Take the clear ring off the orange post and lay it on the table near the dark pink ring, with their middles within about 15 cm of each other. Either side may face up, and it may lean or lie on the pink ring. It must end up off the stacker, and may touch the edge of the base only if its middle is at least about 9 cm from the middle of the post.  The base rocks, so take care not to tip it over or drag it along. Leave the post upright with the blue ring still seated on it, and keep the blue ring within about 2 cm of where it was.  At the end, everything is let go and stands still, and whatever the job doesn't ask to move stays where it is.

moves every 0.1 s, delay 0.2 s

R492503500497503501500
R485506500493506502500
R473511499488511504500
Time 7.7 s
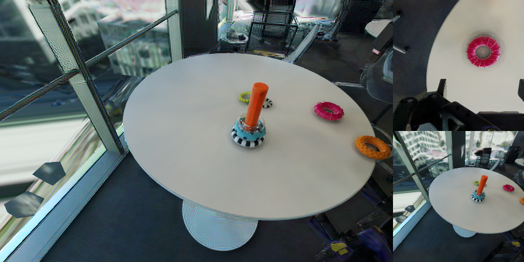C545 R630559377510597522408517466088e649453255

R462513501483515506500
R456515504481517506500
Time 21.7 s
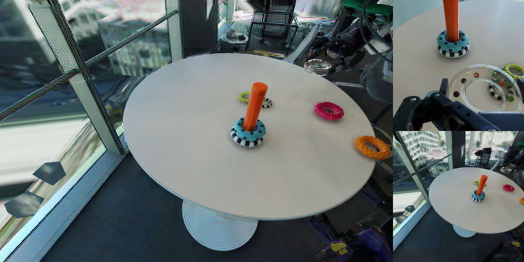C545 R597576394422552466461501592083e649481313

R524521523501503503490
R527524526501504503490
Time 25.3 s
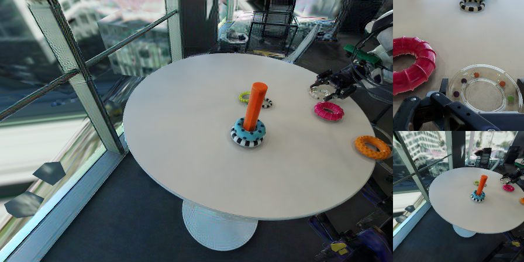C545 R624615415416550479475499597083e661516330

R500501498
R500501498
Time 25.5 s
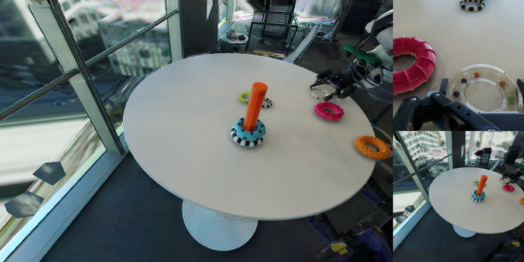C545 R624615415416550479475499597083e661516330

R500501498
R500500498
R500501498499500500514
R500501498
hold
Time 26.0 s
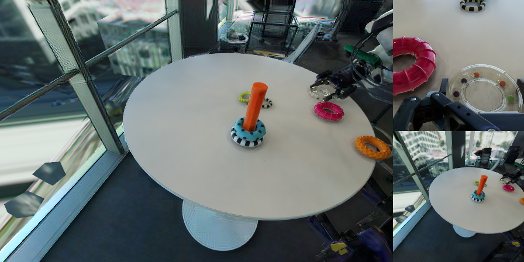C545 R624615415416550479475499597083e661516330

hold
R500497500
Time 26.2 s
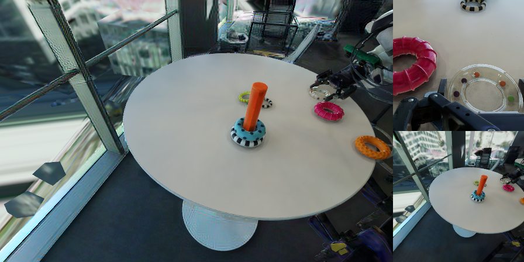C545 R624616415416550478475500597088e661516330

R500496501
R500496501
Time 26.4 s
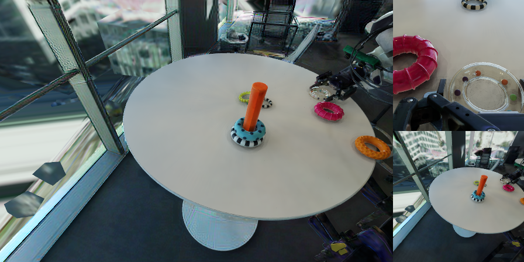C545 R624616414416550478475500597088e661517330

R500496501
R500496501
R500496501
R500496501
R501495501
R502494501
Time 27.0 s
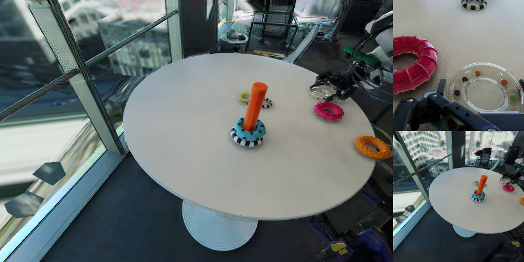C545 R624616415416550478475500597088e661516330

R504491500
R506489500
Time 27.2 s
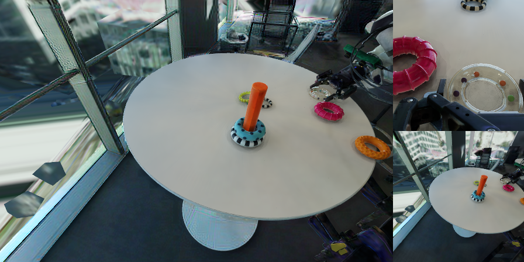C545 R624615415416550479475499597088e661516330

R509483500
R512479500
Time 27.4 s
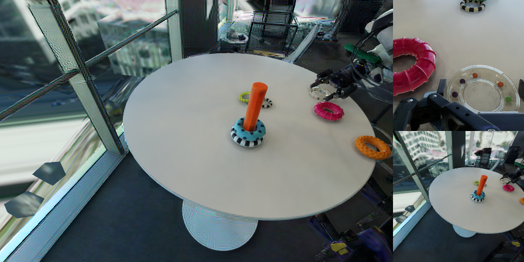C545 R624614416416551479475499597088e661515330

R519467501
R524458502
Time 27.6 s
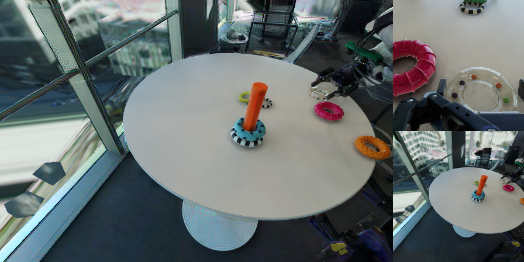C545 R625611416416551479475498597088e661514330

R527454503
R527454503
